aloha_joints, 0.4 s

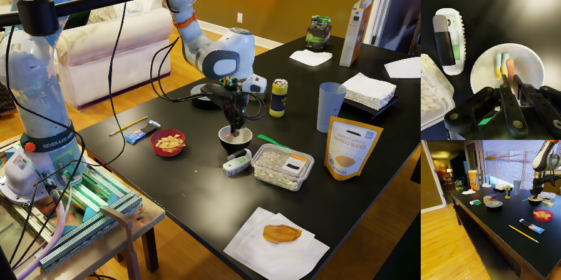R joints -31 29 4 -126 -4 156 -5, 493 -241 74, 0 1 -100, 31 95 1, 12. Camera -312 -816 716, 63 53 -57, 65 -76 0
[-0.538, 0.514, 0.072, -2.195, -0.070, 2.719, -0.093, 0.14]

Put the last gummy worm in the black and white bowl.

[-0.526, 0.618, 0.057, -2.140, -0.083, 2.772, -0.085, 0.03]
